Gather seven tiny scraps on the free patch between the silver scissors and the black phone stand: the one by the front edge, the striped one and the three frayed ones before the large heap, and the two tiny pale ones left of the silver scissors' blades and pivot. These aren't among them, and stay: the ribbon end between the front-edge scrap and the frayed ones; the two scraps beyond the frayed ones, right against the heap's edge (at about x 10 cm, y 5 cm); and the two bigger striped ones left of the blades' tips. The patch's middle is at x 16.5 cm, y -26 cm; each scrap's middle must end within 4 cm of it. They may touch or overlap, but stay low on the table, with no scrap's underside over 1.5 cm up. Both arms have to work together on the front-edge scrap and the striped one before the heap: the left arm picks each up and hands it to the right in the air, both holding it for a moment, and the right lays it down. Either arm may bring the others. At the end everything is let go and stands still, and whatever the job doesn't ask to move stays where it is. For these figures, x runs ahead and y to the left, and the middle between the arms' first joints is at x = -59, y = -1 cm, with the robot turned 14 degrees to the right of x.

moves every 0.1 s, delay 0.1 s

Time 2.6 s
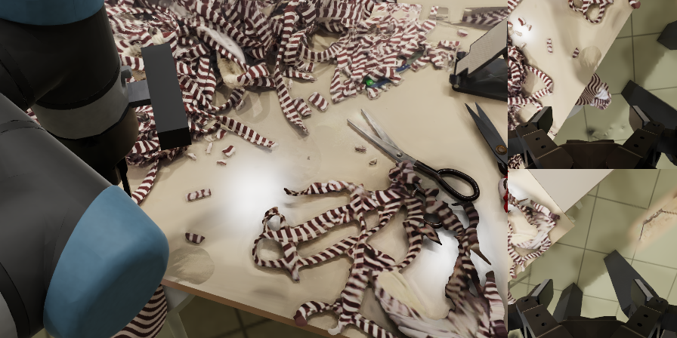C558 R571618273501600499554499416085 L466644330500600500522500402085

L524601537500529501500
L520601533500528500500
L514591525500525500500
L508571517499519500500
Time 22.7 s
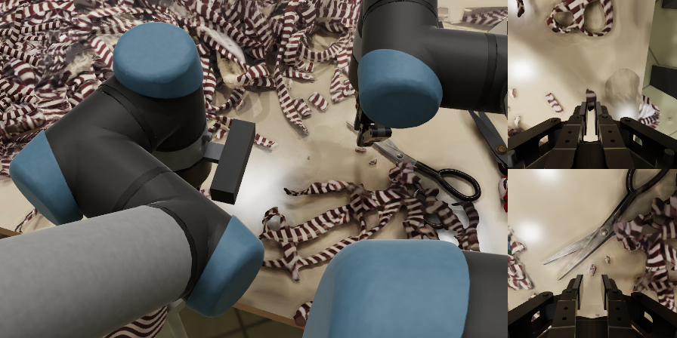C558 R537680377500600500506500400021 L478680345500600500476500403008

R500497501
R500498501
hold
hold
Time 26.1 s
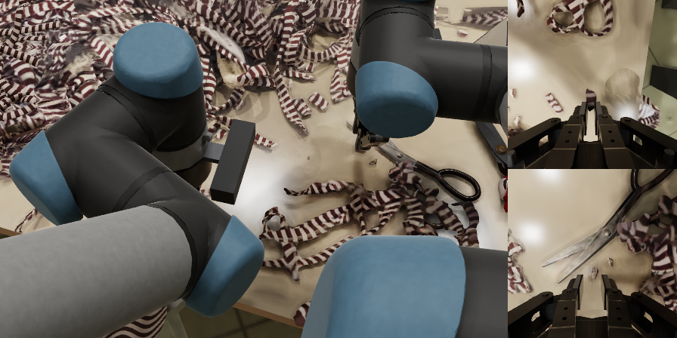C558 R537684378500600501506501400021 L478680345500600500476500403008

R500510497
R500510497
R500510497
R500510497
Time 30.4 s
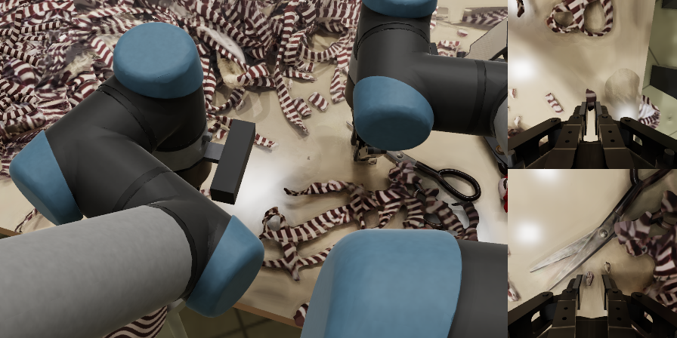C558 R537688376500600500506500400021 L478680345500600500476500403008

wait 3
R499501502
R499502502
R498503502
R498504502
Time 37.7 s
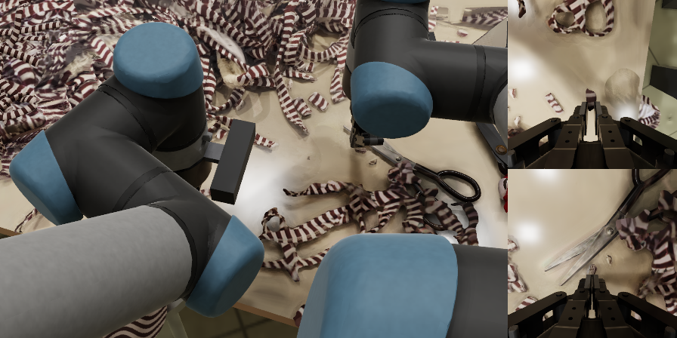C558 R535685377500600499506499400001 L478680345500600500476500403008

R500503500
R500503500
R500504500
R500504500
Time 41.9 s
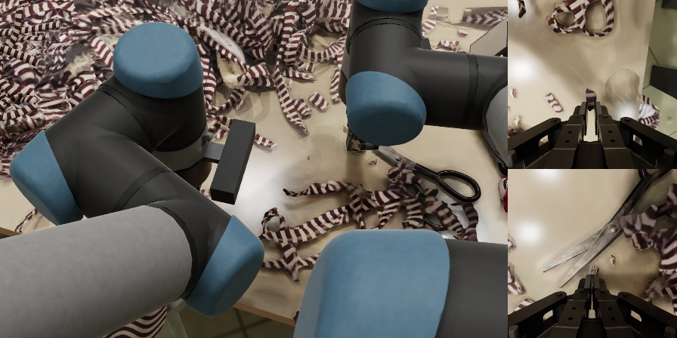C558 R534688378500600500506500400001 L478680345500600500476500403008

R494510497
R494510497
R495510497
R495509497
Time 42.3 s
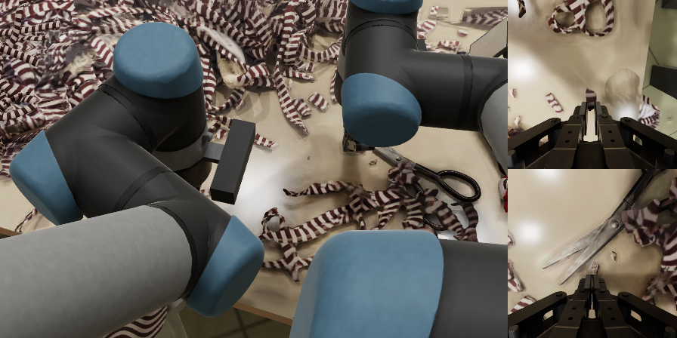C558 R533689378500600501506501400001 L478680345500600500476500403008

R495509497
R495509496
R495509496
R495509496
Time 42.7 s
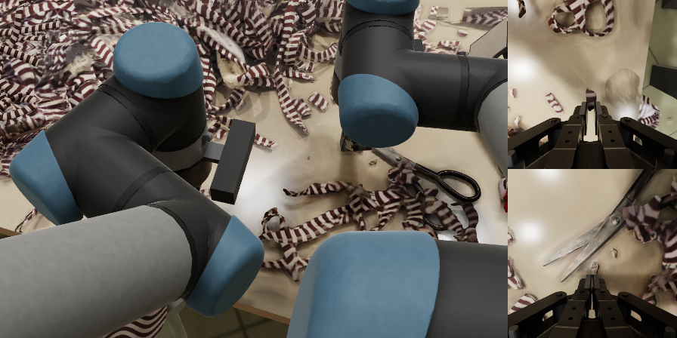C558 R532689378500600501505501400001 L478680345500600500476500403008

R495509496
R495509496
R495509496
R494509496
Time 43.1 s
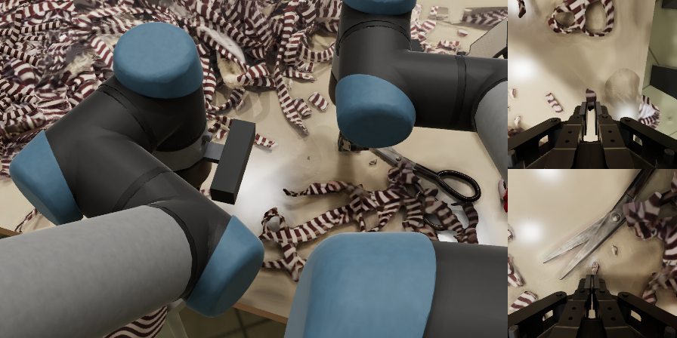C558 R531689378500600501505501400001 L478680345500600500476500403008

R495509496
R496509496
R497509496
R498508496
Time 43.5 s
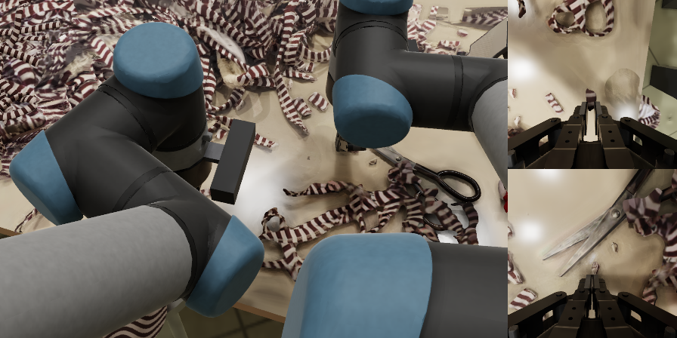C558 R531689378500600501505501400001 L478680345500600500476500403008

R498508496
R500500500500500500499
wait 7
R500495500
R500489499499500500499
R506470497499500500523
R511453495499500500523
R511457496499500500523
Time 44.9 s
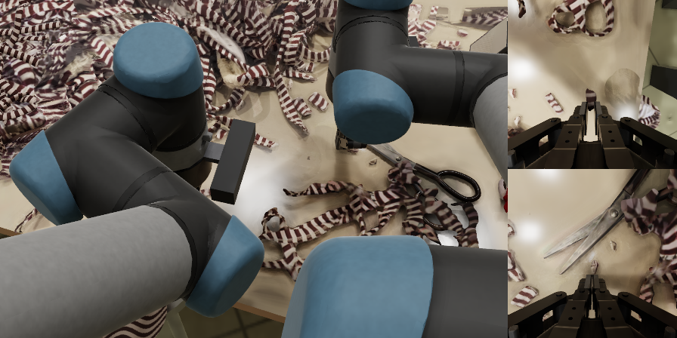C558 R531686377500600500505500400001 L478680345500600500476500403008

R510467497500500500523
R507479498500500500513
R504489500
R503494500
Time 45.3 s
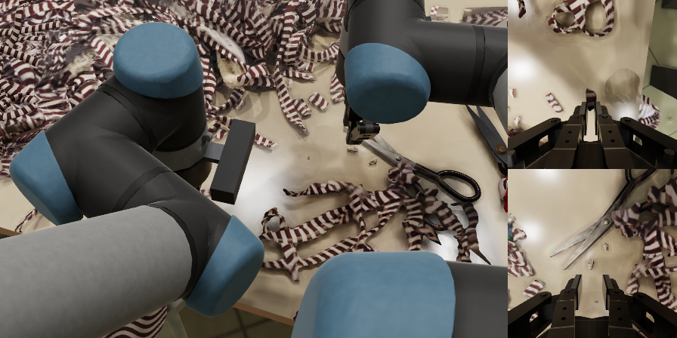C558 R533678377500600500505500400024 L478680345500600500476500403008

R502497501
R502498501
hold
hold
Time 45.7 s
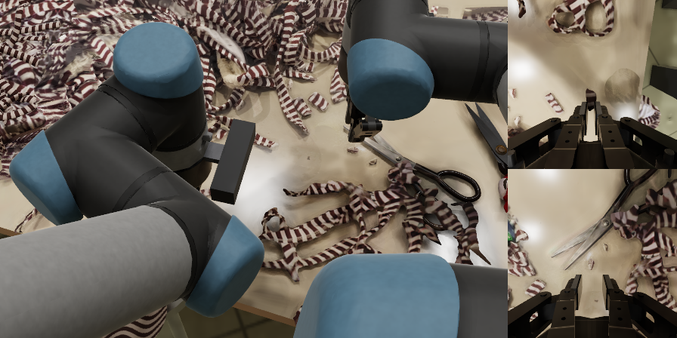C558 R533676377500600500505500400024 L478680345500600500476500403008

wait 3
R500502499500499500500
R500503499500498500500
R500504499500497500500
R500505499500496500500
R500505499500495500500
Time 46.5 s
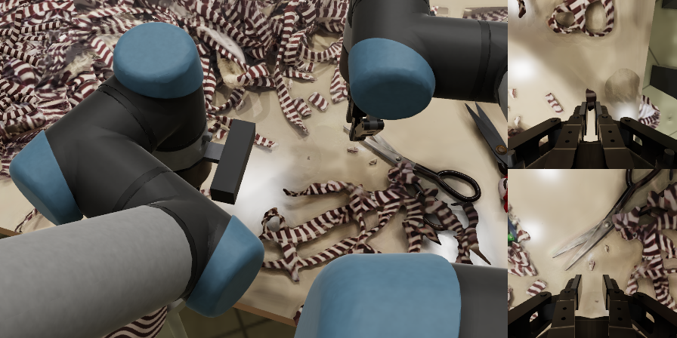C558 R533676377500600500507500400024 L478680345500600500476500403008

R500506499499495500500
R500507498499495500500
R500508498499495500500
R500508498499496500500
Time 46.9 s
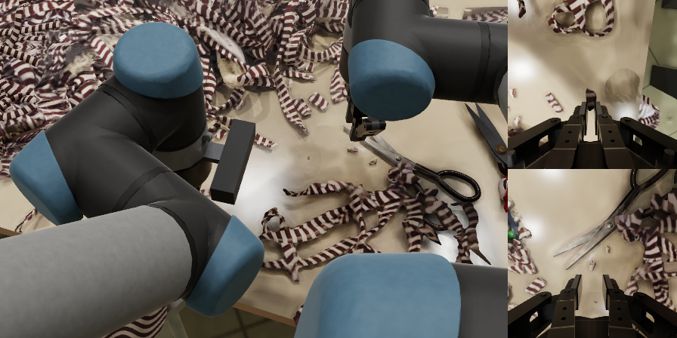C558 R533676377500600500511500401024 L478680345500600500476500403008

R500509498499496500500
R500509498499496500500
R501510498499495500500
R501510498499495500500
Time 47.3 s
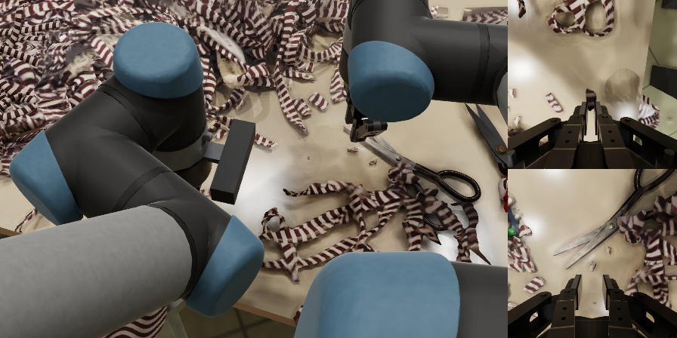C558 R534677377500600500515500401024 L478680345500600500476500403008

R501510498499495500500
R500510498499496500500
R500510498499496500500
R500510497499496500500
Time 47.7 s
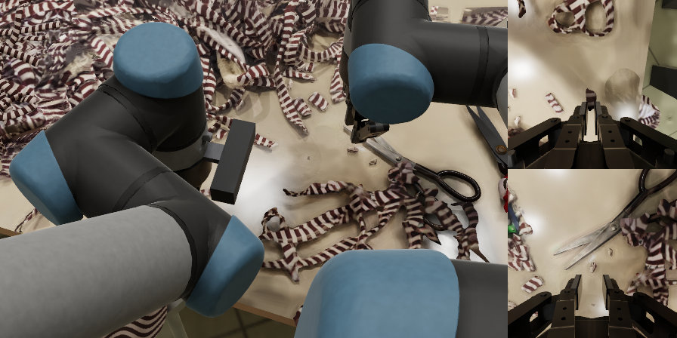C558 R534678377500600500519500402024 L478680345500600500476500403008

R500510497499495500500
R500510497499495500500
R501510497499495500500
R501510498499495500500
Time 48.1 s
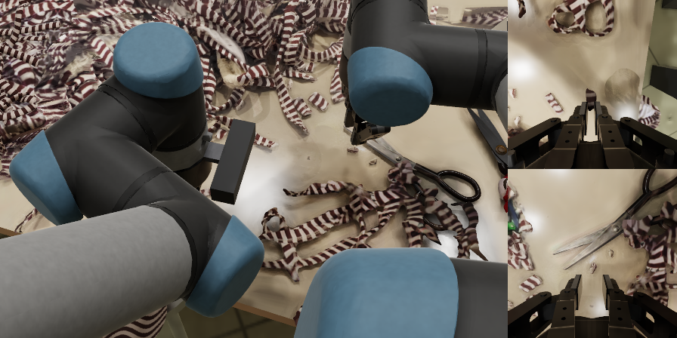C558 R534679377500600500522500403024 L478680345500600500476500403008

R501510498499496500500
R501511498499496500500
R500511498499496500500
R500511497499495500500
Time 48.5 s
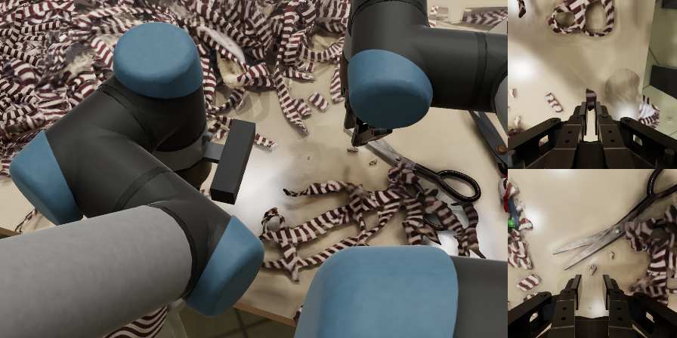C558 R534680377500600500526500403024 L478680345500600500476500403008

R500510497499495500500
R500510497499495500500
R500510497499495500500
R501510497499495500500
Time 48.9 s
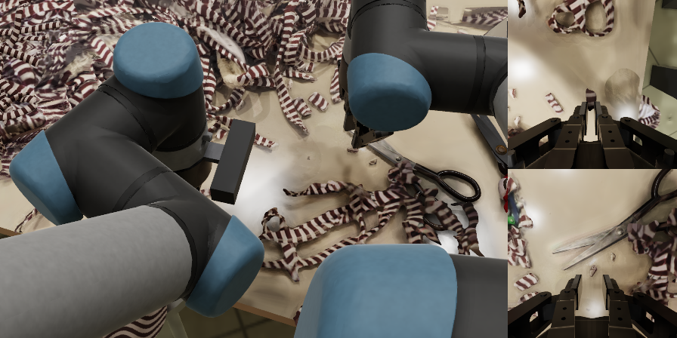C558 R534681377500600501530500405024 L478680345500600500476500403008

R501510497499496500500
R501510498499496500500
R500510498499496500500
R500510498499496500500
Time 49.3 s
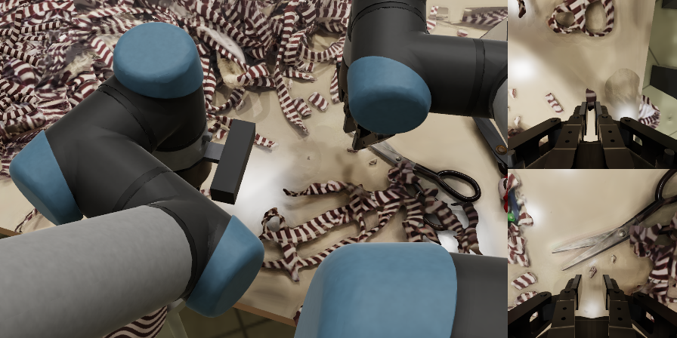C558 R534682377500600501534500406024 L478680345500600500476500403008

R500510497499496500500
R500510497499495500500
R500510497499495500500
R501510497499495500500
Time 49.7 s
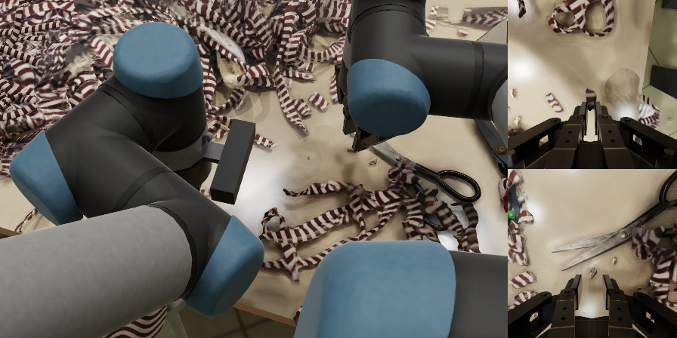C558 R534683377500600501537500407024 L478680345500600500476500403008

R501510498499495500500
R501510498499495500500
R501511498499496500500
R500511497499496500500
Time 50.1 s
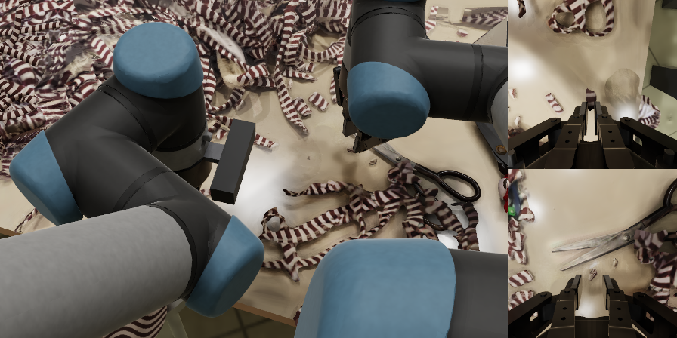C558 R534684377500600501541500409024 L478680345500600500476500403008

R500511497499496500500
R500510497499495500500
R500510497499495500500
R500510497499495500500
